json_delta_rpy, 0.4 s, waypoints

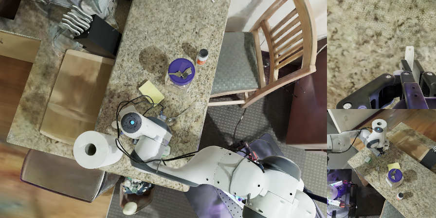R 536 321 46, 0 0 -100, -67 74 0, 10. Camera 407 273 1166, 14 -8 -99, -53 -85 0

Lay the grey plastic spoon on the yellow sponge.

{"arm": {"position": {"x": 35.0, "y": -87.5, "z": 2.9}, "rotation": {"roll": -0.1, "pitch": 0.2, "yaw": -20.9}, "grip": 0.00}}
